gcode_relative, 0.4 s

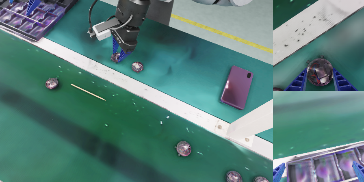R 439 -218 99, 81 13 -57, 15 -99 -1, 103. L 279 142 15, 41 -9 -91, -21 -98 0, 41. Camera 500 492 535, -31 -33 -89, -74 67 1

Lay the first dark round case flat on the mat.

T2 G91 G1 X0.5 Y-0.2 Z-0.7 A0.0 B-0.2 C-0.1 S64.5
